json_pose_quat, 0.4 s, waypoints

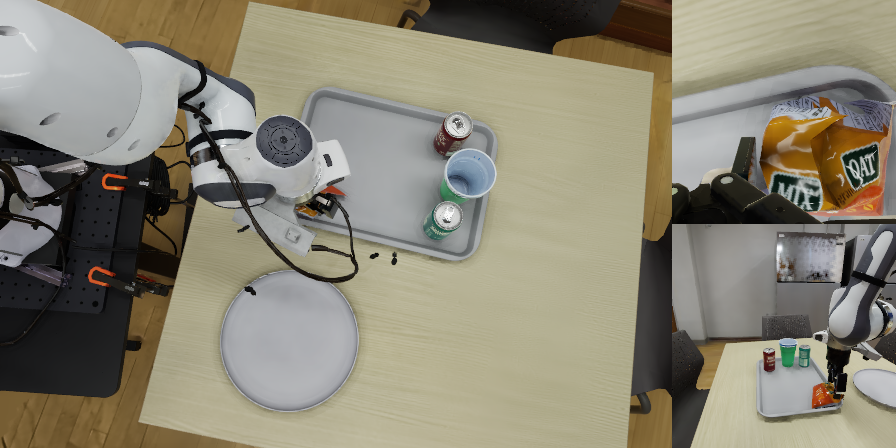R 498 76 55, 0 2 -100, -93 38 1, 87. Camera 575 -156 985, -1 20 -98, 100 7 1
{"arm": {"position": [0.498, 0.076, 0.055], "rotation": [0.006, -0.558, 0.830, 0.011], "gripper": 0.087}}

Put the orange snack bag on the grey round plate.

{"arm": {"position": [0.504, 0.075, 0.027], "rotation": [-0.002, -0.556, 0.831, 0.002]}}
